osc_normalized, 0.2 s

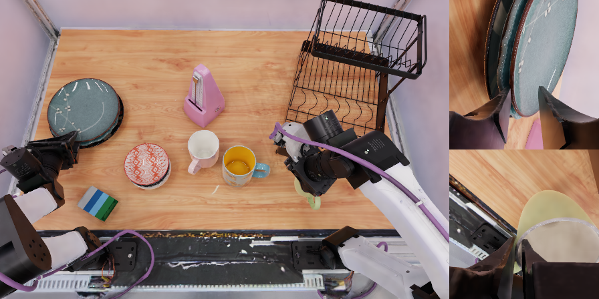R 150 -214 156, 15 23 -96, 72 -70 -5, 6. L 311 402 60, 87 17 -47, 48 -5 87, 29. Camera -28 -12 819, 37 -2 -93, -1 -100 2

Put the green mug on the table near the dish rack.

[0.019, -0.026, -0.142, 0.001, 0.006, -0.019, 1.00, 0.000, 0.000, 0.000, 0.000, 0.000, 0.000, 0.31]
